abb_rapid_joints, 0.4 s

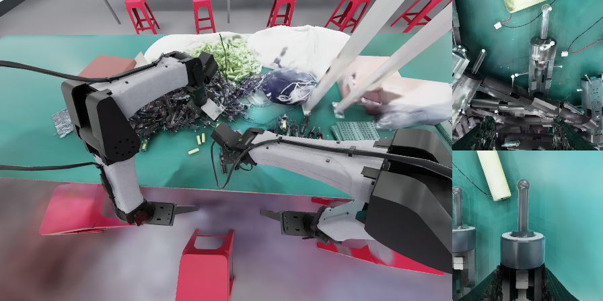R joints 54 106 66 -35 10 39, 248 -19 42, 29 10 -95, 23 -97 -3, 26. L joints -26 126 111 -63 -10 98, 439 129 104, 25 7 -97, -81 56 -17, 41. Camera 48 -14 563, 39 5 -92, 6 -100 -3
T_ROB_R: MoveAbsJ [53.9,105.9,66.2,-35.1,9.8,39.0], vmax, fine, tool0;
T_ROB_R: g_MoveTo 25.6;
T_ROB_L: MoveAbsJ [-26.1,125.7,110.5,-63.2,-10.4,98.0], vmax, fine, tool0;
T_ROB_L: g_MoveTo 40.5;

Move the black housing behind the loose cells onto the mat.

T_ROB_R: g_MoveTo 0.0;
T_ROB_L: MoveAbsJ [-26.2,128.4,110.1,-64.3,-11.5,98.1], vmax, fine, tool0;
T_ROB_L: g_MoveTo 39.9;
